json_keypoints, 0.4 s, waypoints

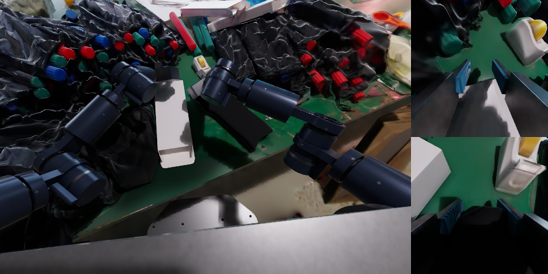R 698 -50 30, 56 18 -81, 50 -85 15, 52. L 751 85 43, 63 -32 -70, -17 -95 28, 33. Base. Head -6 63. Camera 154 -7 619, 45 -5 -89, -10 -99 0
{"right": {"points": [631.3, -71.8, 127.0, 680.5, -19.4, 24.4, 716.4, -81.0, 35.5]}, "left": {"points": [674.9, 123.4, 127.1, 746.3, 59.6, 50.0, 755.5, 110.0, 35.2]}, "base": [0.0, 0.0, 0.000], "head": [-0.099, 1.099]}

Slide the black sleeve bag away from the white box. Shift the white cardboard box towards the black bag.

{"right": {"points": [614.1, -84.2, 134.2, 658.6, -35.5, 27.7, 694.7, -96.4, 39.1]}, "left": {"points": [657.7, 121.1, 131.0, 728.9, 58.5, 52.8, 737.4, 108.4, 38.4]}}
